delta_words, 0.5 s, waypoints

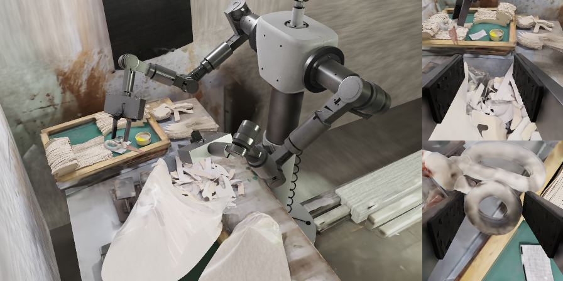R -378 949 1285, -17 84 -51, -92 6 40, 52. L -86 839 1090, -52 47 71, 81 0 59, 44. Camera 1126, 0 60 80, 100 0 0

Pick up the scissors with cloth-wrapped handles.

R right 91 away 70 tipnear 11 ccw 34 tipright 2 close 41 L right 0 tipaway 0 close 1
